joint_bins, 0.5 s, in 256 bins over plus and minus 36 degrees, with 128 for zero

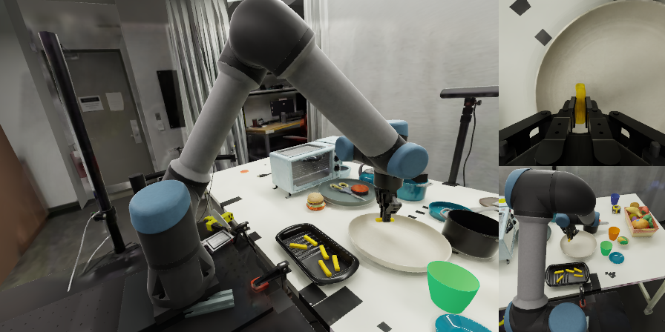R joints -202 -53 101 -137 -90 15, 624 -106 66, 0 0 -100, -60 -80 0, 10. Camera 9 -432 478, 41 86 -30, 87 -47 -14

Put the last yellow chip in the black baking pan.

127 126 132 126 128 127 0
